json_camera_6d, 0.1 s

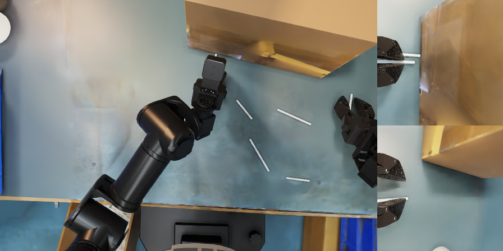R 456 -73 816, 16 -64 75, 98 16 -7, 31. L 84 -167 856, 23 -62 75, 96 26 -8, 4. Camera 871, -5 -5 -100
{"right": {"position": [0.456, -0.073, 0.816], "rotation": [0.079, -0.747, -0.660, 0.984, 0.165, -0.069], "gripper": 0.031}, "left": {"position": [0.084, -0.167, 0.856], "rotation": [0.149, -0.741, -0.655, 0.962, 0.262, -0.077], "gripper": 0.004}}

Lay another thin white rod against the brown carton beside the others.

{"right": {"position": [0.466, -0.068, 0.819], "rotation": [0.088, -0.749, -0.656, 0.982, 0.174, -0.067], "gripper": 0.032}, "left": {"position": [0.084, -0.172, 0.854], "rotation": [0.153, -0.734, -0.662, 0.962, 0.264, -0.070], "gripper": 0.000}}
